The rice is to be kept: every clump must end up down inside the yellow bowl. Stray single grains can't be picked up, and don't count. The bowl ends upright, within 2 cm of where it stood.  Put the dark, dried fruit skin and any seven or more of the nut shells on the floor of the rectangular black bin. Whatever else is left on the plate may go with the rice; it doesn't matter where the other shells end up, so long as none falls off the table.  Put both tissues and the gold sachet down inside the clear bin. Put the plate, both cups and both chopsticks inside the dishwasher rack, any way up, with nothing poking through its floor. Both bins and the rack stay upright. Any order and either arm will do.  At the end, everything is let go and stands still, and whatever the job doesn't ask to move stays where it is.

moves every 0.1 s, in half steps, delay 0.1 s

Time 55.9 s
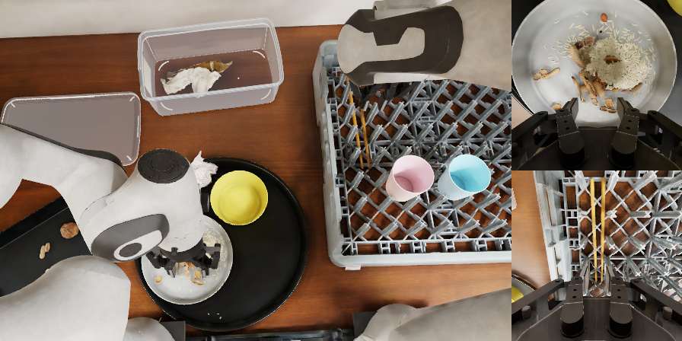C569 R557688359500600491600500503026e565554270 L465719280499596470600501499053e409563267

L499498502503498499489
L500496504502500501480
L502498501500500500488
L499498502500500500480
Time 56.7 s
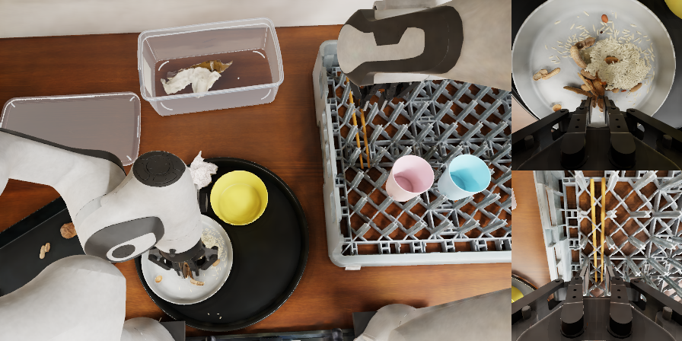C569 R557688359500600491600500503026e565554270 L465718280500596472600500500013e403566266

L498500499500500500490e476514498
L497502501500500500491
L496502500499500502491
L496502500501500503492
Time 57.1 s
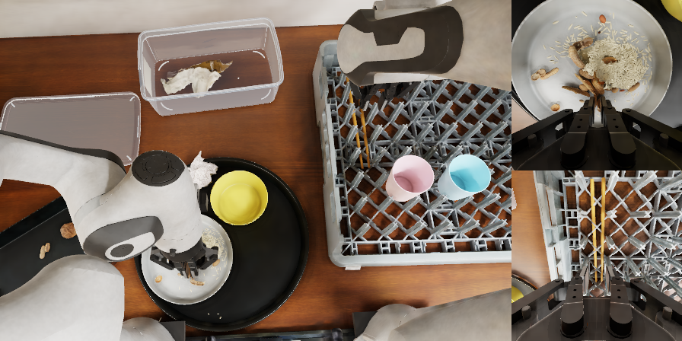C569 R557688359500600491600500503026e565554270 L465718280501596472600499500008e400568265

L496502500
L496502500e483510497
L496502500e479512497
L497482505496500502492
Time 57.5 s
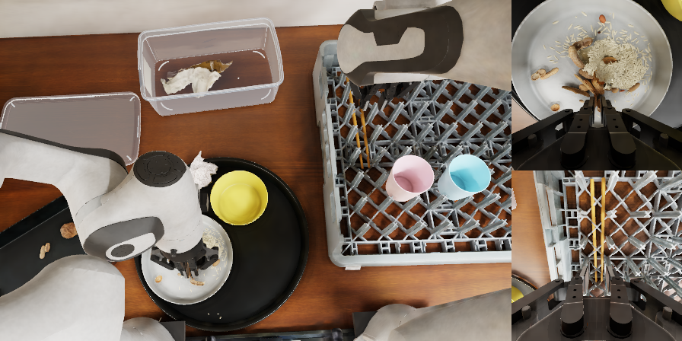C569 R557688359500600491600500503026e565554270 L465718280501596472600499501008e399568264

L496462511493500505492
L499432522494502503493
L503418527495502501493
L501430522
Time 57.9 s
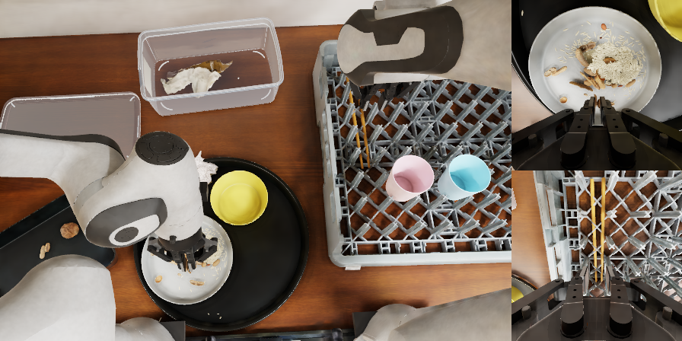C569 R557688359500600491600500503026e565554270 L465709283498595468600502500007e393570256

L501452514
L505480503
L503492502
hold
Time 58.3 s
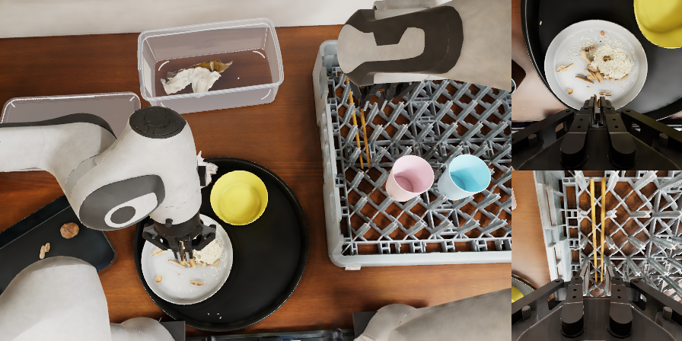C569 R557688359500600491600500503026e564554270 L465701286498594467600502500007e387574247

Le493506496
R483502493498502499500 L483500509503500499493
R468502484498506496500 L464500518505500499493
R435506472497510494500 L427500529507498500493
R422506464498514492500 L405500535508500498493
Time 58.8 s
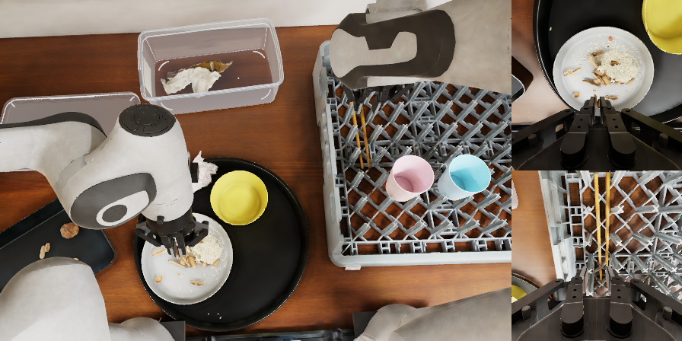C569 R552689356502599490600498500026e563554270 L459701288498595469600502500007e386575242

R403506453496518491500 L386500537511500497493
R395508450495520488500 L377500537511500497493
R389508449495520488500 L370500528513500498493e522510399
R389512452495520488500 L371500522514502499493e529506410
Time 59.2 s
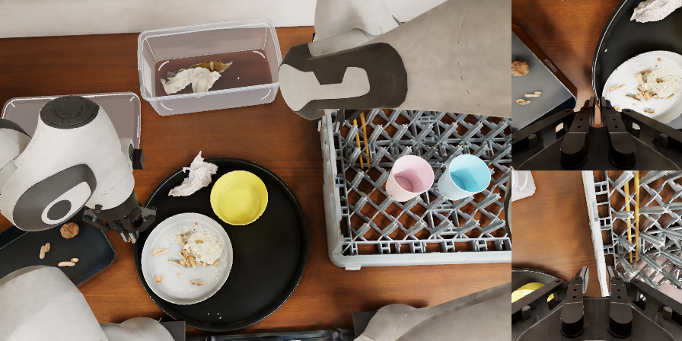C569 R531690346507599486599491486026e559554269 L435701296499597476600501501007e386579221

R393512454495522488500 L370500508514502499493
R390512454496522486500 L370502496514500499493
R388512453496520486500 L373500479517500498493
R389512452496520486500 L377502465517502498493
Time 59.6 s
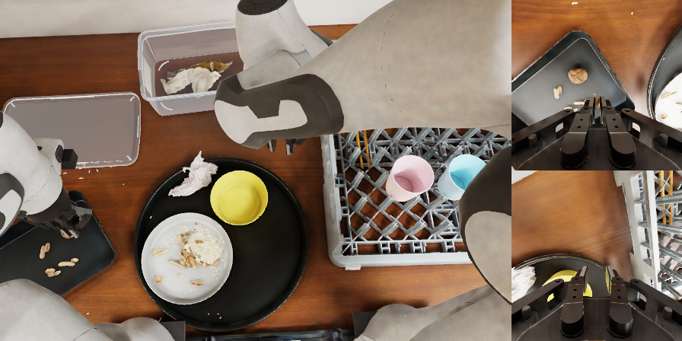C569 R508693336514597482594481471026e551556271 L407701297499599486600501501007e394582202

R391514453498520487495 L391502445517502498493
R391514453498520487495 L400500437516500500493
R389514452496520486500 L432512446512500500493e563516444
R388514453496520486500 L452528458510502499493e534508474
